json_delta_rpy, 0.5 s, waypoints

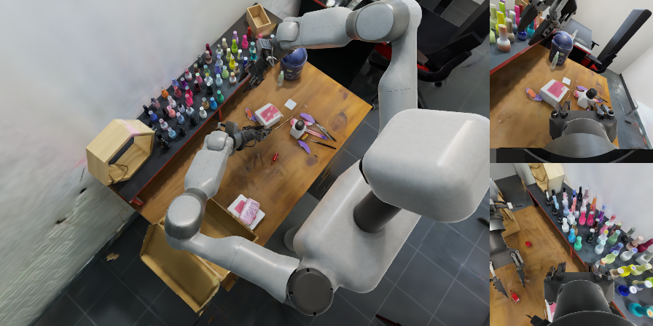R 593 -257 248, 31 47 -83, 83 -55 0, 51. L 416 -201 174, -17 -80 -58, -88 -14 45, 44. Camera 172 245 1330, 18 -22 -96, -77 -63 0

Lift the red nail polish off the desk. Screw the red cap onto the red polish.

{"right": {"position": {"x": 0.0, "y": 0.0, "z": -0.2}, "rotation": {"roll": 0.1, "pitch": 0.0, "yaw": 0.0}, "grip": 0.58}, "left": {"position": {"x": -74.0, "y": 28.6, "z": -109.0}, "rotation": {"roll": 30.4, "pitch": -8.5, "yaw": -7.3}}}
